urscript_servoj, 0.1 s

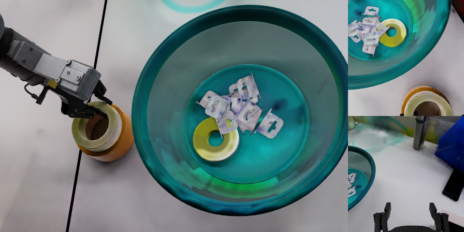R joints -25 40 57 -119 12 55 70, 365 -421 250, 75 30 -59, 39 -92 1, 70. L joints -101 47 127 -91 -34 5 -57, 399 162 74, -11 -33 -94, -93 37 -2, 17. Camera 172 -189 724, 29 30 -91, 10 -95 -28
servoj([-0.4306, 0.6990, 0.9967, -2.0811, 0.2152, 0.9549, 1.2160]) # right
rq_move(0) # right
servoj([-1.7649, 0.8131, 2.2141, -1.5952, -0.6019, 0.0788, -0.9871]) # left
rq_move(192) # left

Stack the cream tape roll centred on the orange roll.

servoj([-1.7652, 0.8115, 2.2150, -1.5923, -0.5988, 0.0699, -0.9903]) # left
rq_move(108) # left
